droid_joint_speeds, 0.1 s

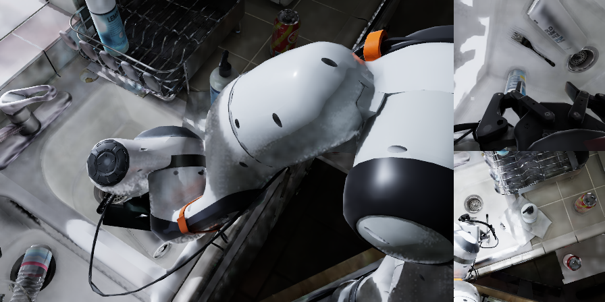R joints 43 11 -2 -135 -38 146 104, 424 314 -54, 30 -18 -94, 52 86 0, 87. Camera 17 319 754, 46 -19 -87, -39 -92 0

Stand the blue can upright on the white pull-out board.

[0.13, 0.04, -0.01, 0.15, -0.14, -0.52, 0.72, 0.00]
